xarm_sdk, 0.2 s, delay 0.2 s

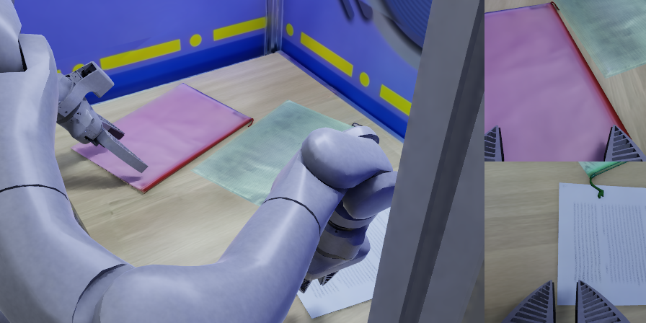R 373 -234 68, 10 34 -93, 99 -7 8, 25. L 234 258 38, 60 3 -80, 5 -100 0, 118. Camera -5 -750 788, 35 71 -61, 90 -44 0
right.set_servo_cartesian([372.6, -233.9, 68.1, 174.8, -20.2, 87.9])
right.set_gripper_position(176)
left.set_servo_cartesian([233.7, 258.4, 38.4, 179.8, -36.9, 3.2])
left.set_gripper_position(838)

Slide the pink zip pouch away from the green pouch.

right.set_servo_cartesian([372.5, -234.0, 68.0, 174.8, -20.2, 87.9])
right.set_gripper_position(171)
left.set_servo_cartesian([230.5, 260.7, 31.0, 179.5, -36.7, 3.3])
